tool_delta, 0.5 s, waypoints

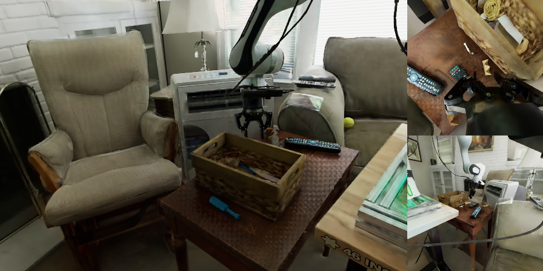R 158 446 854, -2 93 -36, -99 -6 -11, 52. Camera 531, -3 44 90, 100 7 0

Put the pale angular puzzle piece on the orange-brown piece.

R492513514497507499499
